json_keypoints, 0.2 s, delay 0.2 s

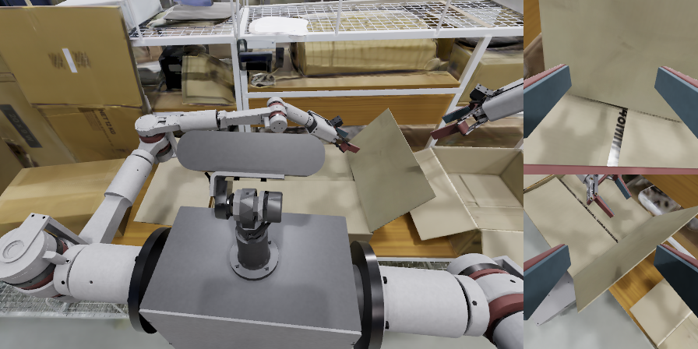R 464 -403 583, 37 53 -76, 81 -58 0, 78. L 611 -247 416, 24 -79 -56, -96 -29 1, 77. Base. Head 0 47. Camera -130 -41 981, 71 10 -70, 10 -99 -3
{"right": {"points": [418.8, -466.0, 674.8, 423.9, -374.5, 583.1, 503.6, -431.5, 583.0]}, "left": {"points": [581.9, -151.9, 483.2, 564.3, -261.5, 416.5, 657.3, -232.8, 415.9]}, "base": [0.0, 0.0, 0.000], "head": [0.000, 0.819]}

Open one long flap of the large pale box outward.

{"right": {"points": [418.8, -466.0, 674.7, 423.9, -374.4, 583.1, 503.7, -431.6, 583.0]}, "left": {"points": [629.3, -89.2, 448.2, 603.3, -179.6, 358.9, 694.8, -144.9, 351.1]}, "head": [0.000, 0.817]}
